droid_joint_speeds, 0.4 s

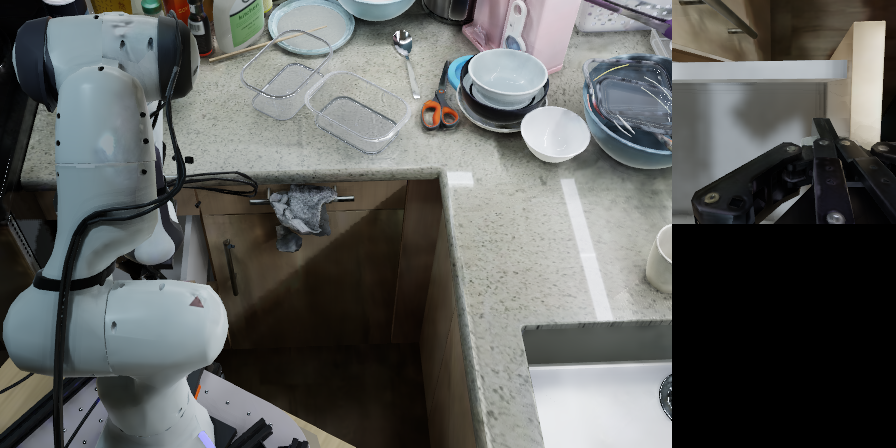R joints 29 45 8 -132 -103 160 19, 302 256 -185, 23 -14 -96, -86 -48 -14, 0. Camera -286 -434 1137, 53 27 -81, 45 -89 0

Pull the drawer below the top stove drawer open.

[-0.02, -0.02, 0.01, -0.09, 0.39, 0.02, -0.39, 1.00]
